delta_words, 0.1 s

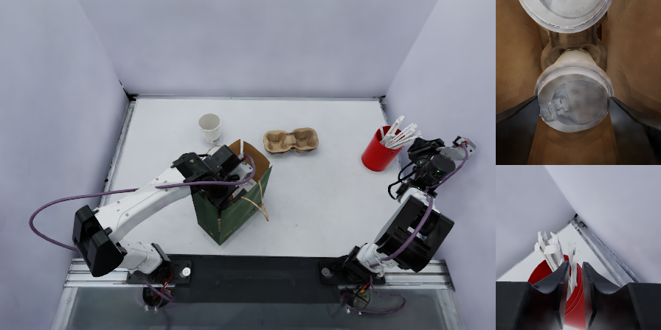R 560 755 543, 44 4 90, 77 49 -40, 16. L -88 798 343, 24 96 18, 68 -3 -74, 77. Camera 965, 0 86 52, 100 1 0

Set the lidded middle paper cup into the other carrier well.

R right 0 close 1 L left 7 down 2 near 7 tipnear 2 cw 1 tipleft 1 close 3
